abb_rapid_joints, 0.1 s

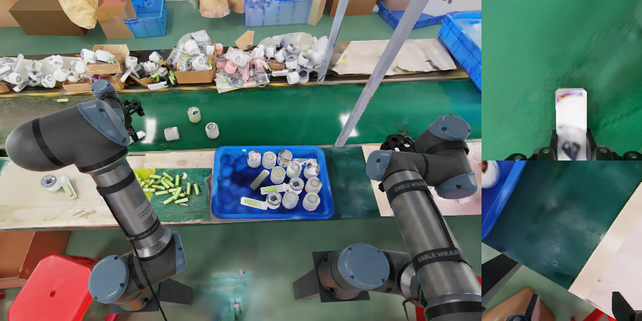R joints -100 -64 -133 -73 90 -41, 260 -532 173, 0 0 -100, 51 -86 0, 71. L joints -67 -123 -96 -50 90 75, 639 470 9, 0 -1 -100, -79 -61 0, 28. Camera -98 -22 975, 51 -1 -86, -5 -100 -2
T_ROB_R: MoveAbsJ [-100.1,-63.6,-133.0,-73.3,90.1,-40.8], vmax, fine, tool0;
T_ROB_R: g_MoveTo 70.8;
T_ROB_L: MoveAbsJ [-67.4,-123.4,-96.1,-50.5,90.0,74.9], vmax, fine, tool0;
T_ROB_L: g_MoveTo 27.9;

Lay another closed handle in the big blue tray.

T_ROB_R: g_MoveTo 71.0;
T_ROB_L: MoveAbsJ [-67.4,-121.8,-95.4,-52.7,89.9,74.9], vmax, fine, tool0;
T_ROB_L: g_MoveTo 9.6;
